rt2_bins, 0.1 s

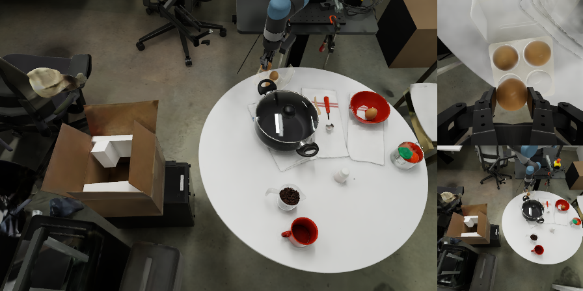R 292 -94 102, 0 0 -100, 84 -54 0, 37. Camera 1234 -305 1106, -47 0 -88, 0 100 0

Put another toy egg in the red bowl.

0 128 128 129 128 128 128 254
